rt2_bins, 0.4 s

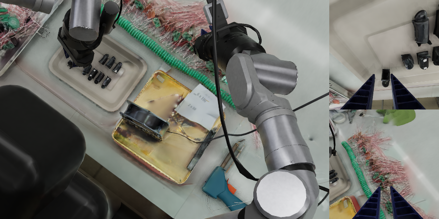R 518 -67 219, 35 61 -71, 87 -50 -1, 20. L 285 221 28, -26 16 -95, -31 -95 -7, 30. Camera 156 -201 1197, 14 10 -98, 58 -81 0

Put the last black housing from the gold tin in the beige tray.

0 128 128 128 128 128 128 208 124 129 129 108 76 129 177
